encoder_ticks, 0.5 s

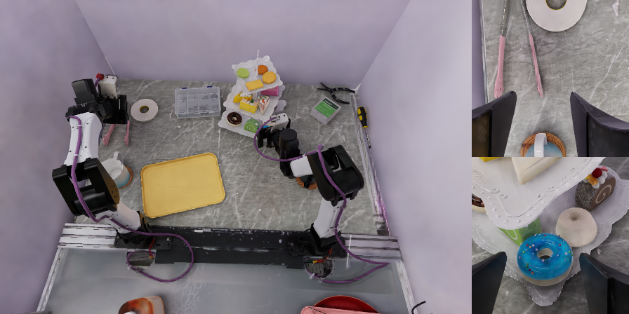R joints 22 108 39 54 0 0, 438 -129 68, 90 37 -24, 38 -93 0, 80. L joints 21 92 78 -34 13 18, 401 429 178, 70 2 -72, -2 -100 -5, 57. Camera -161 -13 972, 46 1 -89, 4 -100 1
2299,3273,2490,2666,2044,2044,80,2288,3097,2938,1659,2199,2254,57

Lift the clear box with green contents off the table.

2295,3143,2368,2645,2051,2041,80,2243,3308,3133,1601,2252,2349,57
